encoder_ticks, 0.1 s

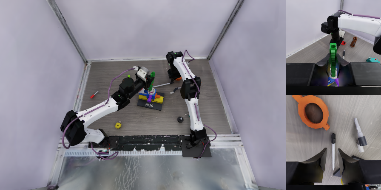R joints 14 147 144 -88 16 90, 476 -198 61, 5 -26 -96, -97 -24 1, 33. L joints -47 78 55 23 -3 1, 319 -24 308, 72 -70 1, -70 -72 0, 16. Camera -164 11 956, 49 2 -87, -1 -100 -3
2204,3723,3689,1050,2231,3074,33,1511,2931,2678,2309,2015,2054,16

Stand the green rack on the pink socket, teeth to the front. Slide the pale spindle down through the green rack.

2201,3711,3651,1084,2229,3070,34,1511,2931,2678,2309,2015,2054,0
